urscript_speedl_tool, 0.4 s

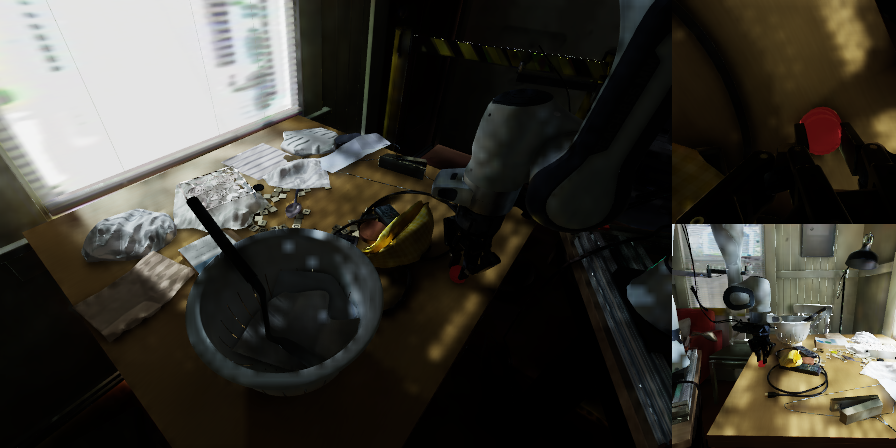R 255 502 448, 0 100 0, 35 0 -94, 29. Camera 530, 1 65 76, 100 -1 0

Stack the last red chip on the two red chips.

speedl(in_tool([-0.001, -0.002, 0.005, 0.00, 0.00, 0.00]), a=5)
rq_move(242)
